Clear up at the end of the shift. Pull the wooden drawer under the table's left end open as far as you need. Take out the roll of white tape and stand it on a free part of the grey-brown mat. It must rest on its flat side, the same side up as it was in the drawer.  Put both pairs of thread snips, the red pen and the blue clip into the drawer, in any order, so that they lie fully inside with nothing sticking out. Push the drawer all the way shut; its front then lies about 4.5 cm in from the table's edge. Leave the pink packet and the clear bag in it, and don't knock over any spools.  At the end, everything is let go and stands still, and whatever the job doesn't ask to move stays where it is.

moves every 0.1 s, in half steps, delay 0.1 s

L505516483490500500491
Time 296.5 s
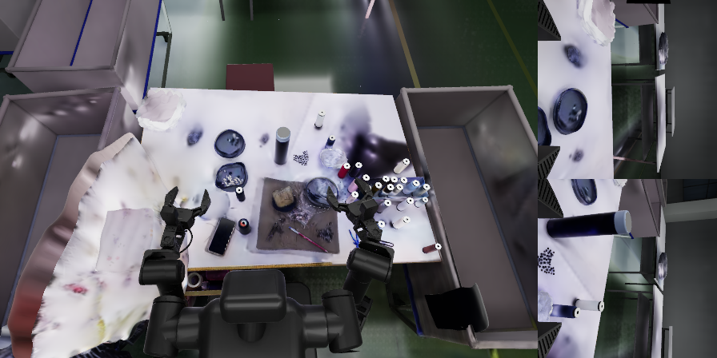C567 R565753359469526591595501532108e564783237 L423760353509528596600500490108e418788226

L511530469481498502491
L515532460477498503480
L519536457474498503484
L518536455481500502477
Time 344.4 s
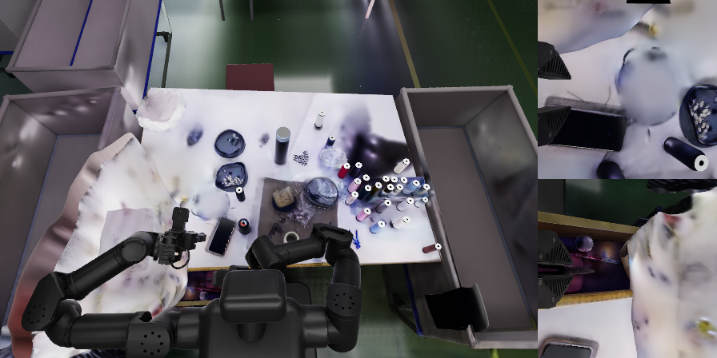C567 R444807268440580499497499600012e557760291 L427782308504595530599500486031e354716239

R442542482498496504490
R445544482498496507490
R443544486497498510490
R446546489497500510490
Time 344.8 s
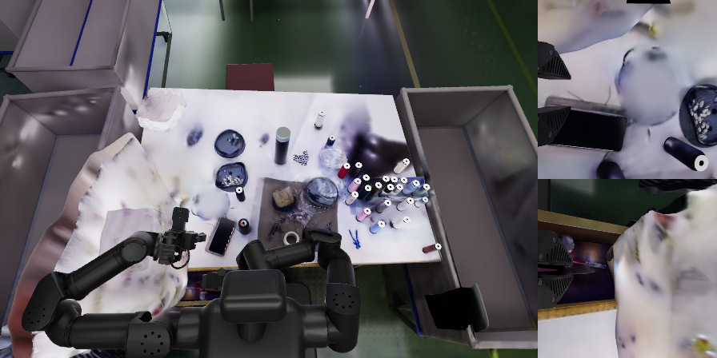C567 R432816266435576498496500600012e551764289 L427782308504595530599500486031e354716239

R444546488499498511490
R444546488499498511490
R446546489499498511490e476526470
R446546489499498511490e477528467
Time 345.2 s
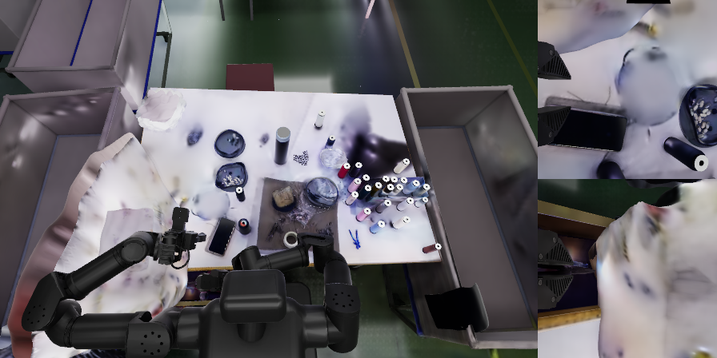C567 R420824266428570497496499600012e547767285 L427782308504595530599500486031e354716239

R449548487497500510490
R461548490498500507490
R475546491498500507490
R489530493
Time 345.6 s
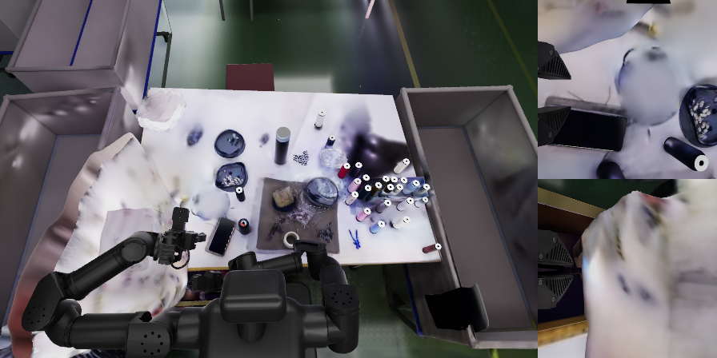C567 R412833265424565497496500600012e543771281 L427782308504595530599500486031e354716239

R494528492
R489524493
R493526495500498503490e499516476
R497514492e503514478
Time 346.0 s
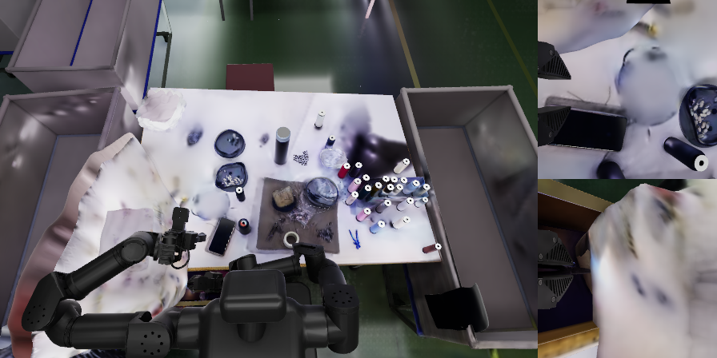C567 R410839265423564497495499600012e542773278 L427782308504595530599500486031e354716239

R499514496
R496512498
R496514498
R495512494
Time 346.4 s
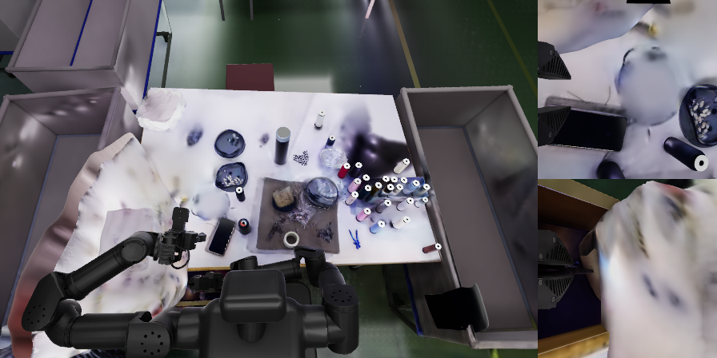C567 R410841265423564497496500600012e542775275 L427782308504595530599500486031e354716239

R495514494
R493512495e498510481
R495506494e500510484
R498500494
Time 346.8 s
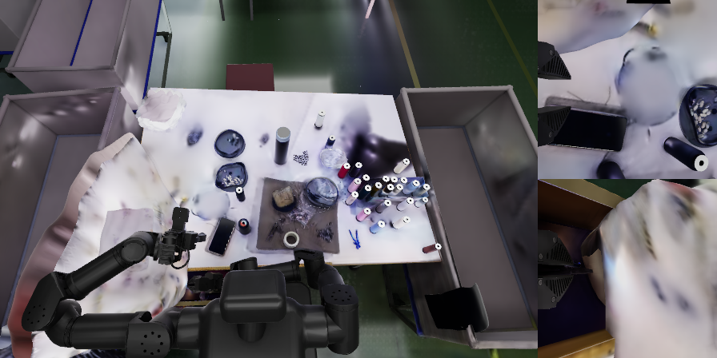C567 R410844265423563497496500600012e542775274 L427782308504595530599500486031e354716239

hold
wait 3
R500502497498500501514
R499502498500500503514
R500500500501500502511
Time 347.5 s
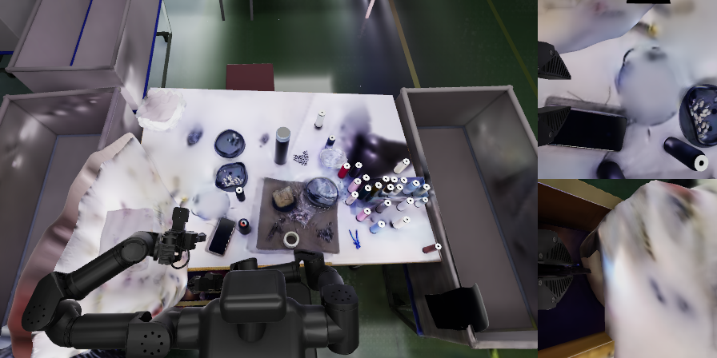C567 R409844264422563496496500600020e542776273 L427782308504595530599500486031e354716239

R501500502500500500505
hold
hold
hold
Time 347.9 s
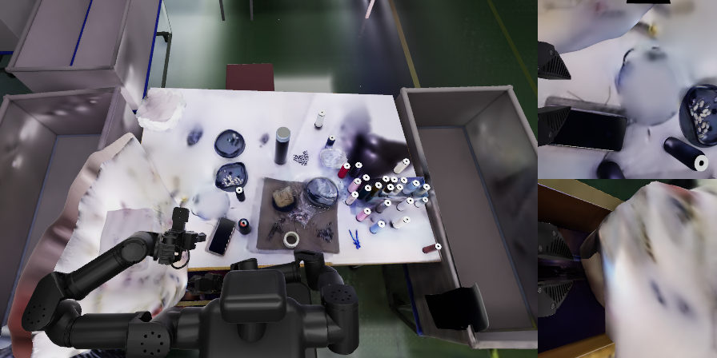C567 R410844264422563496495500600025e542776273 L427782308504595530599500486031e354716239

R504480502
R508460501
R518444504500500497500
R528438503502500493500
R538442506503500488500
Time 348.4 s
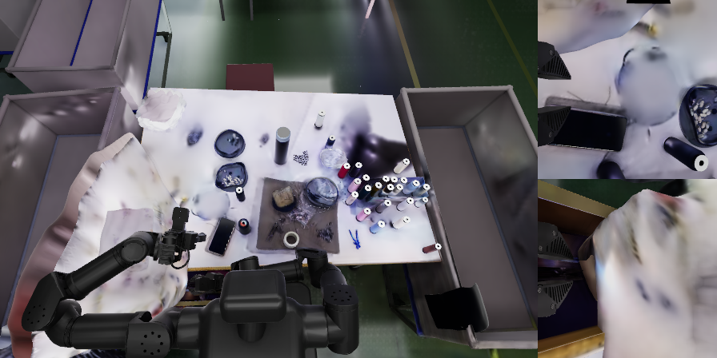C567 R414835264425566496496500600025e545775276 L427782308504595530599500486031e354716239

R545448503500500484500e513496507
R551452503502500483500e511500501
R554456501501500482500
R554458501501500482500
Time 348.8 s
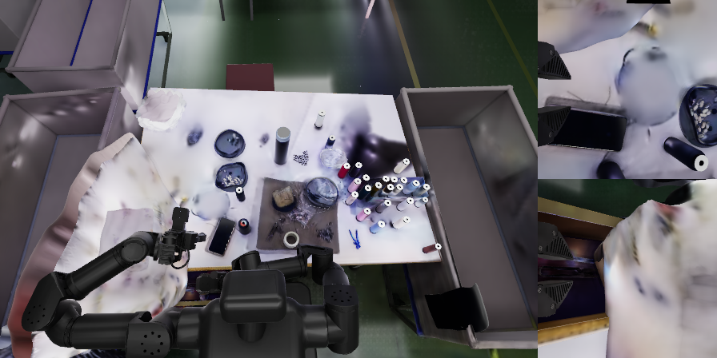C567 R425827264435576497495501600025e547773277 L427782308504595530599500486031e354716239

R551456503502500480500
R548454500501500482500
R546454500499500483500
R548456506500496484500e479482525
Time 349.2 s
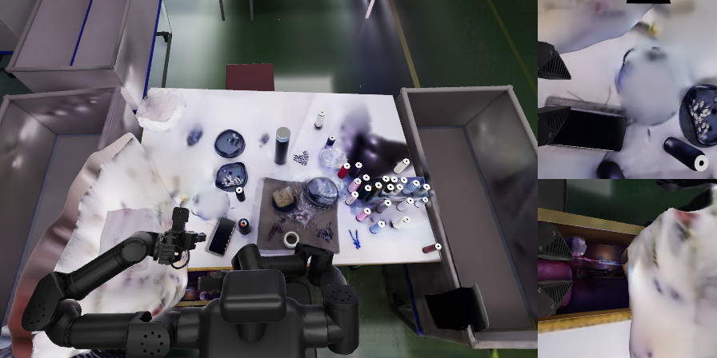C567 R438819265448585498495500600025e544772279 L427782308504595530599500486031e354716239

R545454508500492487500e492452567
R550460534504488486500
R549462540504482489500
R545460544506476495500e536418581
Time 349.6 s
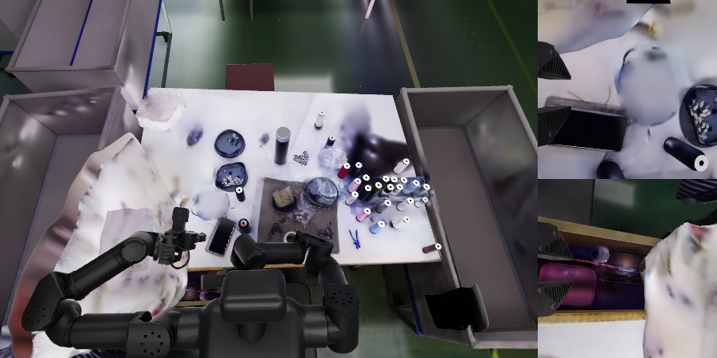C567 R448811266456589491485502599025e544764288 L427782308504595530599500486031e354716239

R543460548506472498500e549412576
R544460552507470499506
R542458551506468501506
R543460548506468501507e573364557
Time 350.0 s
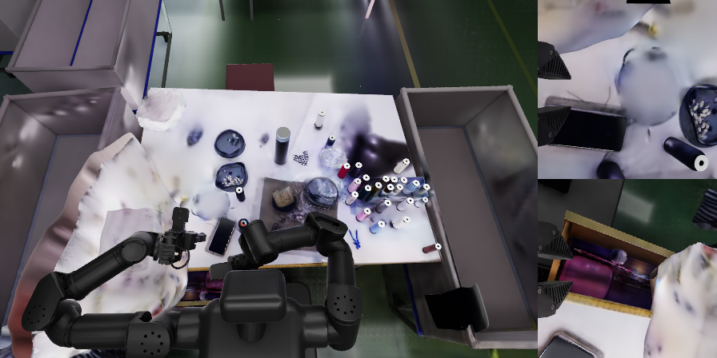C567 R456803274459589482464502593029e554745301 L427782308504595530599500486031e354716239

R546462553506468498500e571364541
R551464554506468498500
R546464553504470499500
R550470547503470498500
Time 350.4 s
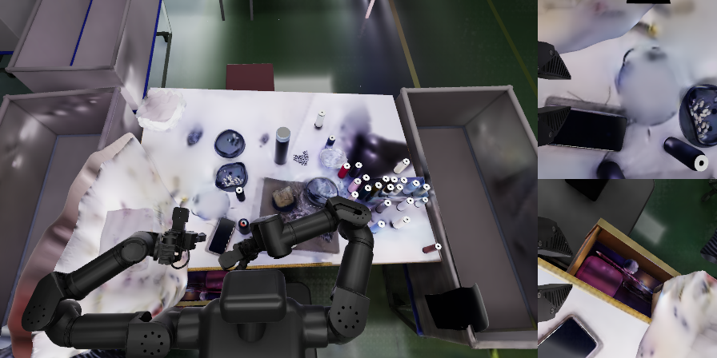C567 R465794282464590474442501582033e568724307 L427782308504595530599500486031e354716239

R550472550504470499500
R549478553504470499505
R549482553503470498505
R551490552502470499500
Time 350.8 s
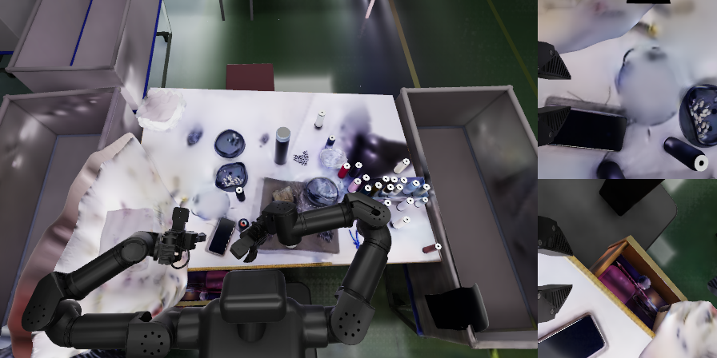C567 R474789291472590467424500565036e577713305 L427782308504595530599500486031e354716239

R551496554502470499500
R551510552502476499500
R547518550500480500500e517520489
R546530545499486498500e515528490
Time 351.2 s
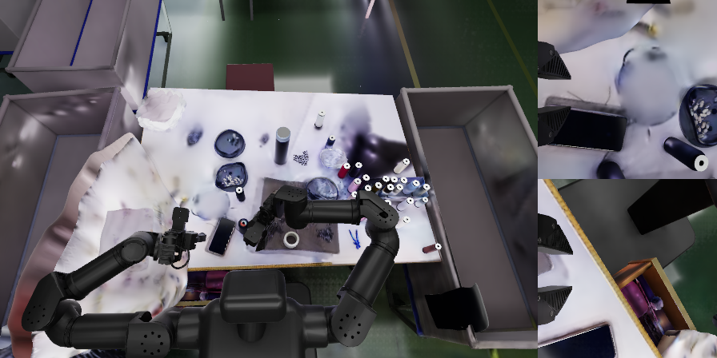C567 R485789301480591463412500548037e582713303 L427782308504595530599500486031e354716239

R542538543499492498500
R540544537
R537550534500498500500
R535548528
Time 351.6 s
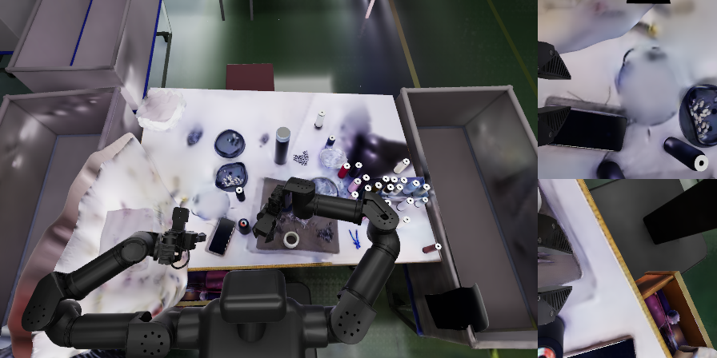C567 R493797310481591463410499544037e584717301 L427782308504595530599500486031e354716239

R529542523
R522534518
R513520510
R511516507
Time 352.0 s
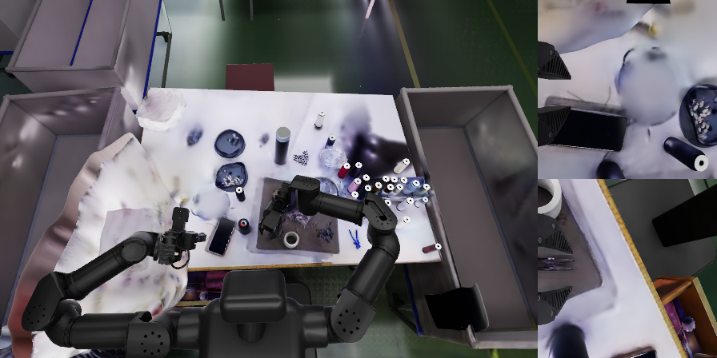C567 R497804314481591462410500544037e584720300 L427782308504595530599500486031e354716239

R510518510
R512520509
R508516507
R507514505
